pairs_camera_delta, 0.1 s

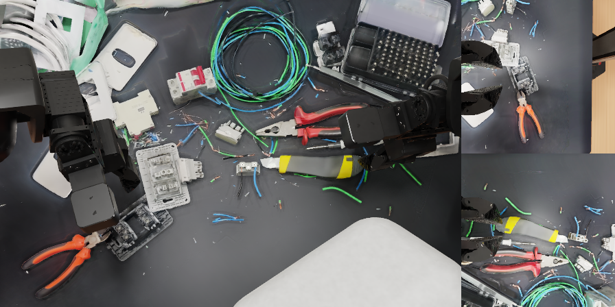R 216 -2 1037, -27 23 93, -20 -96 18, 19. L -175 57 954, 8 44 90, -95 30 -6, 29. Camera 1077, 0 -20 -98

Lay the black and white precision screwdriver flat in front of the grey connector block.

R: position x=+35 y=-28 z=+9 rotation rx=-0.4 ry=+1.3 rz=+3.0 grip=+15 | L: position x=+0 y=+0 z=+0 rotation rx=+0.1 ry=+0.0 rz=+0.1 grip=+1
